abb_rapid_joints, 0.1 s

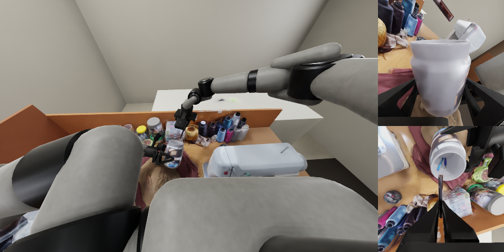R joints -80 13 -84 -76 -2 -22 -65, 452 85 238, -13 14 -98, 27 96 10, 7. L joints -9 76 -41 -107 58 2 -68, 345 147 144, -7 -97 -22, -78 -8 62, 86. Torso joints 659. Base. Camera 63 62 653, 70 -1 -72, -1 -100 0
T_ROB_R: MoveAbsJ [-80.5,13.2,-84.2,-76.0,-2.4,-22.4,-64.5], vmax, fine, tool0;
T_ROB_R: g_MoveTo 7.1;
T_ROB_L: MoveAbsJ [-8.6,76.4,-40.6,-107.5,57.7,2.1,-68.1], vmax, fine, tool0;
T_ROB_L: g_MoveTo 86.1;
Set_torso [658.9];
Set_base [0.0,0.0,0.0];

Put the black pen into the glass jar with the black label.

T_ROB_R: MoveAbsJ [-80.7,12.8,-84.4,-77.2,-2.3,-20.7,-64.4], vmax, fine, tool0;
T_ROB_R: g_MoveTo 0.0;
T_ROB_L: g_MoveTo 45.6;
